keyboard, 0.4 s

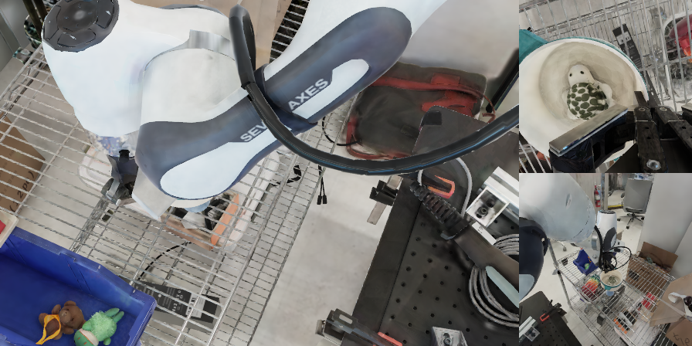R -146 708 343, 1 100 3, -62 3 -78, 4. Camera 848, 0 89 46, 100 0 0

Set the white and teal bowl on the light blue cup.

> f11 w1 x4
